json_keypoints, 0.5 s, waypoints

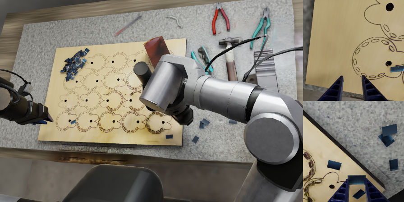R 325 -58 70, 0 0 -100, -66 -76 0, 23. L 302 457 66, 0 0 -100, 29 -96 0, 27. Camera 143 -203 870, 28 29 -92, 8 -96 -27
{"right": {"points": [325.5, -58.0, 190.4, 339.2, -41.7, 70.4, 310.9, -74.3, 70.5]}, "left": {"points": [302.3, 457.4, 186.4, 309.3, 434.5, 66.4, 295.3, 479.9, 66.4]}}

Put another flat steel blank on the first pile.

{"right": {"points": [346.4, -22.5, 183.0, 355.0, -17.1, 63.1, 337.7, -27.1, 63.0]}, "left": {"points": [311.0, 577.6, 157.5, 311.4, 553.6, 37.5, 311.3, 601.4, 37.5]}}
